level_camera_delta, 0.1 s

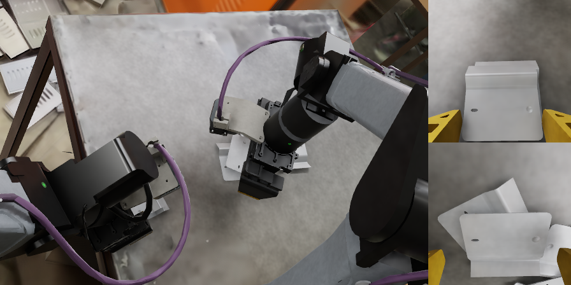R 373 694 362, 1 100 3, 23 -3 97, 86. L 183 691 265, 58 72 37, 53 2 -85, 59. Camera 714, 37 82 44, 91 -41 0

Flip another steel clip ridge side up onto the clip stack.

R501506503499500501501 L507504502502500497494
